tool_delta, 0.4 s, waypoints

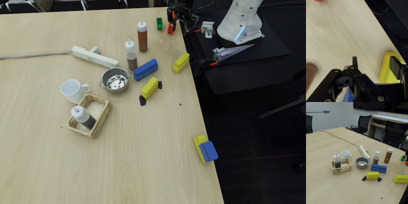R 129 491 621, 2 100 -1, 85 -2 -53, 56. Camera 621, 1 89 45, 100 -1 0

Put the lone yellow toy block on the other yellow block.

R428561526502499519501
